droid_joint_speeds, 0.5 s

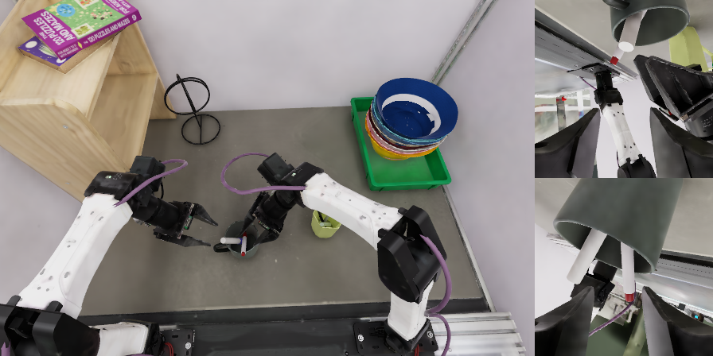R joints 40 113 90 -52 -32 72, 242 51 120, -19 54 -82, -51 -76 -39, 41. L joints -10 86 74 -77 32 -77, 230 148 189, -7 -53 -85, 93 -34 13, 42. Camera 12 7 834, 49 -1 -87, -3 -100 -1

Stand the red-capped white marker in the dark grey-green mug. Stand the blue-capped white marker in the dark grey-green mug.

[0.02, -0.19, 0.24, -0.43, 0.01, 0.02, 0.51, 0.00, 0.00, 0.00, 0.00, 0.00, 0.00, 0.51]
